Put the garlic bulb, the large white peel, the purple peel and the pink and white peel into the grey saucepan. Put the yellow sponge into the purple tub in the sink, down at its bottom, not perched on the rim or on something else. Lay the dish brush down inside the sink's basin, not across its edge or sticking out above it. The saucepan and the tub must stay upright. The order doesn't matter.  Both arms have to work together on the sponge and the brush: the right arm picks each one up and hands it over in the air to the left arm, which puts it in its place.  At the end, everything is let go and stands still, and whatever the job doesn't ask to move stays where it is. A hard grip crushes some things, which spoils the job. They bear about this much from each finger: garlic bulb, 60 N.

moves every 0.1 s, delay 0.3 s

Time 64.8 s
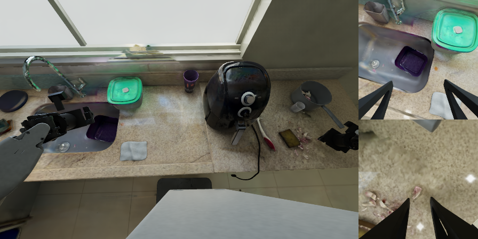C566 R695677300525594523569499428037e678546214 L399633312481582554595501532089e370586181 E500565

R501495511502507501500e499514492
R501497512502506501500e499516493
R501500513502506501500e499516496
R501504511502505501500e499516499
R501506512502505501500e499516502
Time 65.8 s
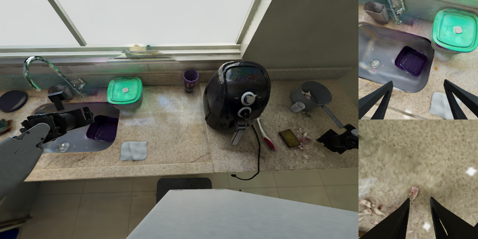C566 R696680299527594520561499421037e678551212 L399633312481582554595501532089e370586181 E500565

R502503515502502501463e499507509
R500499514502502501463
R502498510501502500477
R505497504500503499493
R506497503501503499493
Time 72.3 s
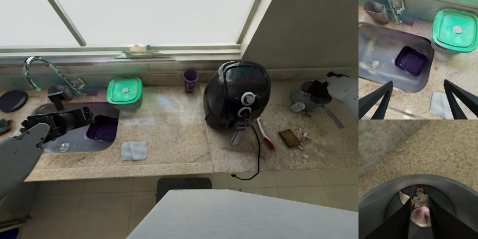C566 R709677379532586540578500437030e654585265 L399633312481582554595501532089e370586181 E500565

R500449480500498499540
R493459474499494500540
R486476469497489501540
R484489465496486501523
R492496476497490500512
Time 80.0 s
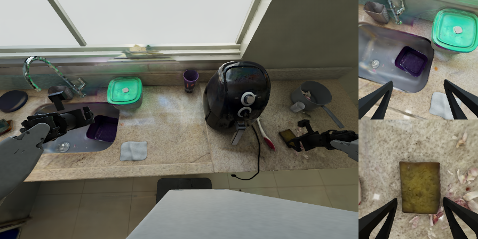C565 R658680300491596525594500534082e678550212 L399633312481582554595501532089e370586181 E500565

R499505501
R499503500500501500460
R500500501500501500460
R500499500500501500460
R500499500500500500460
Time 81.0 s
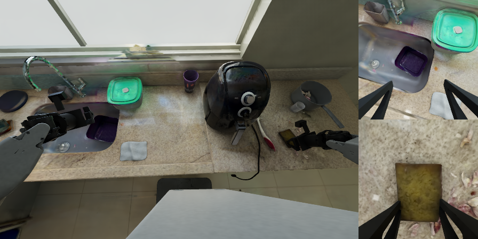C565 R658683301492596525594499534060e678552214 L399633312481582554595501532089e370586181 E500565

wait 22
R501484496 L508498499501501497500
R501471493 L515498498502503493500
R493463491500500502490 L521498496503504491500
R492460493501500504490 L521499494503505491500
R488465495501500505490 L519499494502504492500
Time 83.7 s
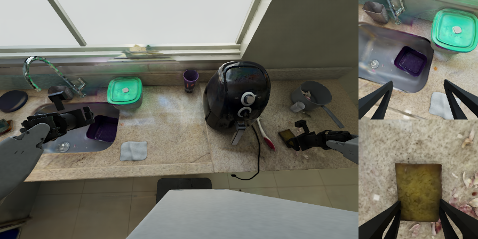C565 R656682300490596525594501534060e678551213 L400633312484582555595498530089e371587180 E500565

R481471494501500507490 L518499494502504492500e511512487
R475473495501499508490 L519498495503504491500e512513487
R474475496501499508490 L519498496503504492500
R475474498502499508490 L519497496503504492500
R474474497502500509490 L520497496503505492500
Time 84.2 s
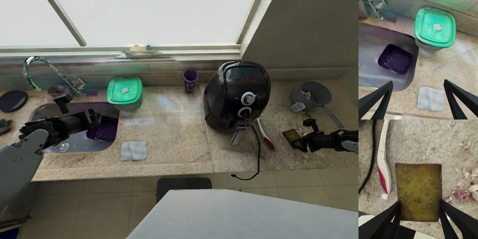C565 R647667295479595524593511535060e678540206 L411633310503580560596481521089e375591175 E500565

R475475497501500508490 L519498495502504492500
R475474496501499508490 L518500494502504492500e512512489
R474473497502499509490 L520499495503505491500e513512489
R475475496502499508490e498483495 L519498495503504491500
R475476496501499508490e498484496 L518497496503504492500
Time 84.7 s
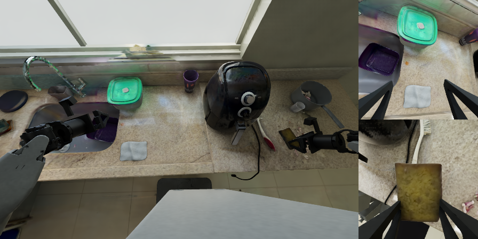C565 R635657293466591525590523536060e678535202 L420631309516575564594468514089e378594171 E500565

R472477493500499509490 L520497496503504492500
R474481490499499508490 L519498496502504492500
R473479495501499508490 L519498495502504492500
R471478497502500509490 L520498496503505492500
R471479497502500509490 L519498496503504492500
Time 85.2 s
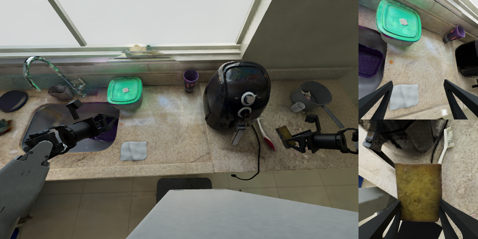C565 R620645291451583526584538539060e677530200 L431631307534568565588453503089e382599167 E500565

R469482496501499509490 L518499495502504492500
R467483497501499509490 L519498496503504491500
R468484498501499509490 L518498496503504492500
R467486498501498510490 L518498496503504492500
R465488499501498511490 L518498496503504492500
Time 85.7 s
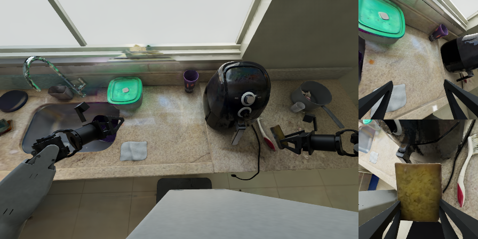C565 R605637289438574527577550540060e677529199 L441629305549558565580441493089e385600165 E500565

R464490499501499510490 L517498497502504492500
R462491499501499510490 L518498497502504492500
R461491499501499511490 L518496498503504492500e508509499
R464493500501498510490e503512515 L518497497503504492500e509509498
R463494500502498510490e503515517 L517496498503503491500
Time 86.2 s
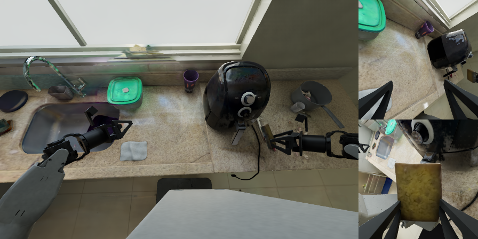C565 R589632288426562527567561542060e677533201 L450629303561548563570430484089e387602164 E500565

R461497497501499511490 L518497498503504491500
R462499494499498511490 L517497498503504492500
R461496498500498511490 L517497498503504493500
R462495500501499511490 L519496498504504492500
R463495500501499510490 L518496498504504492500
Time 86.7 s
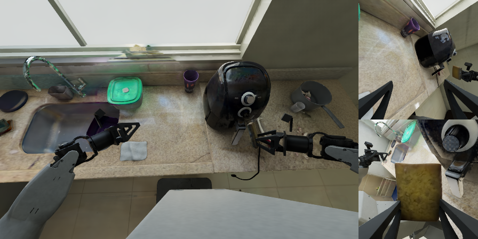C565 R572630287416548526555571544060e678542208 L460628301573534560557422475089e390606164 E500565

R462496498500498510490 L517496498503504492500
R461495500501498511490 L518496498503504492500
R463496500501499511490 L517496499503504492500
R462497500501499511490 L517496499503504492500
R462497501501498510490 L518496499504504492500
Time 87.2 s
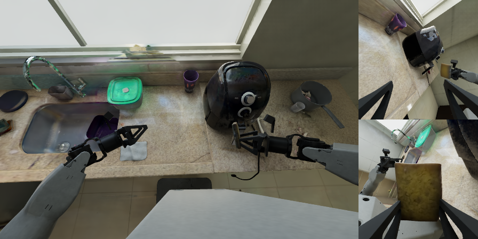C565 R555628288409532525541579547060e677555216 L470627299581520555544416467089e392609166 E500565

R464497502500498510490 L518496498503503492500
R463496502500498510490 L518496498503503492500
R462497503501499510490 L518496498504504491500
R464497503501499509490e485540514 L517496499503504492500
R462497503501499510490e482542513 L517496500503504492500
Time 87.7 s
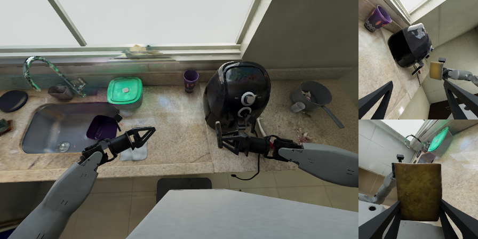C565 R537627288404516523526584548060e673571225 L479626297587506550529413460089e395614168 E500565

R461499502500499510490e479544513 L519495499504504491500
R463501501499499510490 L518496499503504492500
R466497501500498509490 L514497500502503494500
R474496503501499507490 L510496500502502495500e512510504
R480497504501499505490 L508496500502502496500e511508502
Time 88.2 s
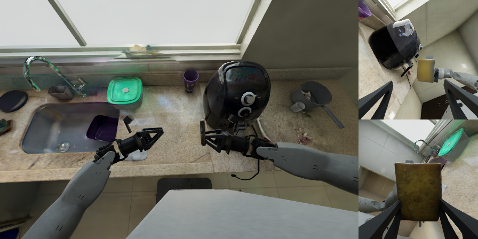C565 R520628289403501522512587549060e666588232 L488626295590490542512412454089e399620171 E500565

R484499504501499504490 L507497500502501497500
R487498503501499503490 L507498500501501498500
R491497501 L504498500
R493497501500500502490 L503497500501501498500
R494497502500500502490 L503497500
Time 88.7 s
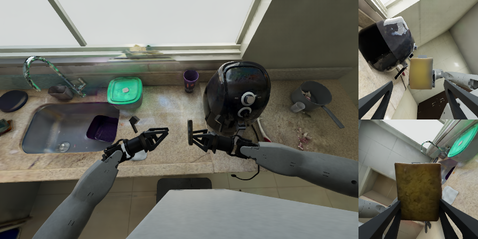C565 R511627290403492521503587550060e659599236 L492625295591484539506413451089e403623173 E500565

R492498502501500502490 L504499501501501498500
R491497501501500503490 L504498500
R492498501 L504498500501501498500
R495498501 L503498500
R498499500 L502498501
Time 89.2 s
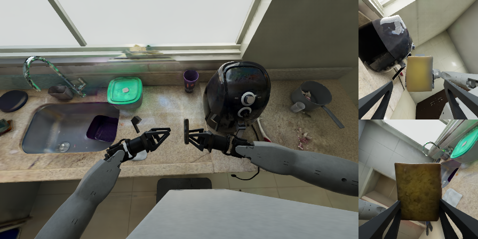C565 R508626291403489521501586550060e657602238 L494625294591482538503413451089e403624174 E500565

L500498502
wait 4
L511495506
L519491510
L517489510
L514489508
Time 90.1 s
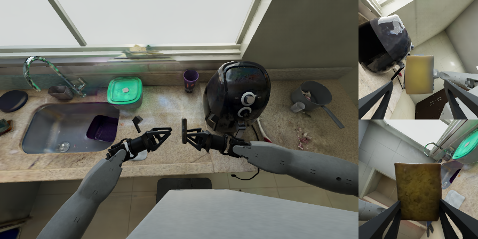C565 R506626291403487520499586550060e655604238 L496625295591480537502413450089e405626175 E500565

L513493507
L513493506
L511493506
L507495504
L506496503
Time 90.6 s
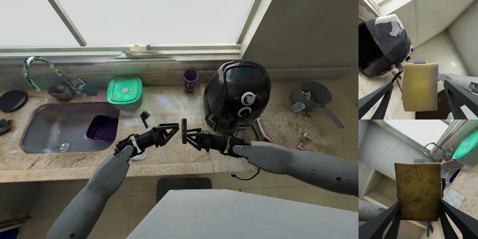C565 R506626291403487520499586550060e655604238 L503622299591480537502414450089e409630179 E500565

L506497502
L508496502
L508496502
L507496503
L504497501500500499460
